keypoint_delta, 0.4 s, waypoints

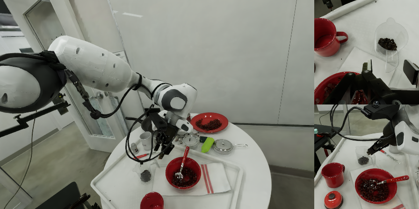R -104 443 460, -60 78 -19, -33 -3 95, 51. Camera 594, -10 39 91, 97 24 0

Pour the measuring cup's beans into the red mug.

R522514537487480482483484490
